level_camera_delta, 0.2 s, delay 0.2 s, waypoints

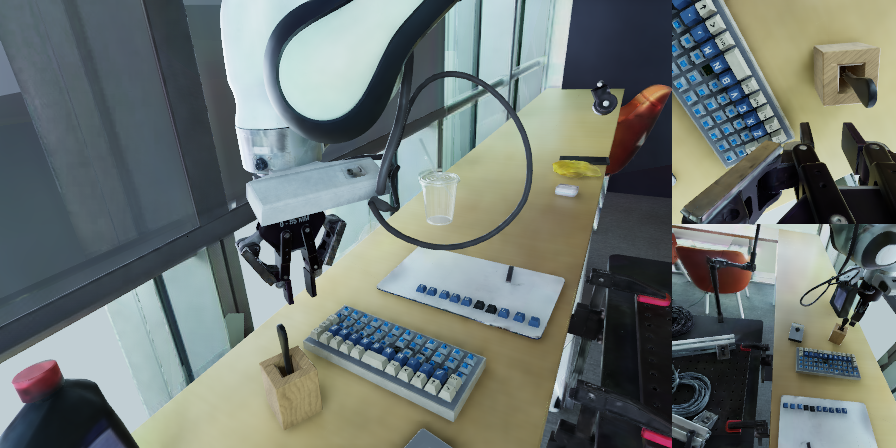R -73 289 446, -2 100 2, -89 -1 -45, 28. Camera 450, -4 41 91, 100 9 0

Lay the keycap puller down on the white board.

R486498474498491497500
